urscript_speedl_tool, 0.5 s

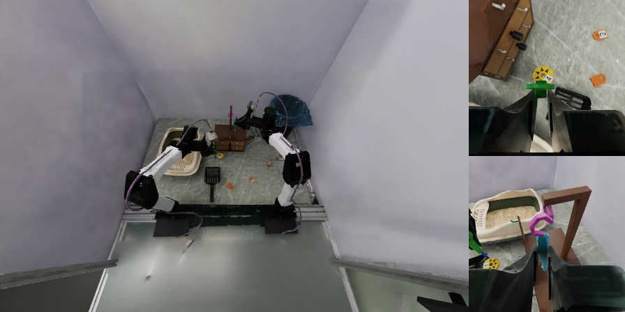R 42 667 622, -94 5 34, 34 -2 94, 14. L -87 767 479, 78 54 31, 38 -1 -93, 13. Camera 957, 4 86 50, 100 -4 0

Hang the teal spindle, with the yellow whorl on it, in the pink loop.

speedl(in_tool([0.018, -0.219, -0.038, -0.37, 0.00, 0.05]), a=5) # right
rq_move(255) # right
speedl(in_tool([0.001, 0.000, 0.000, 0.00, 0.00, -0.01]), a=5) # left
rq_move(255) # left
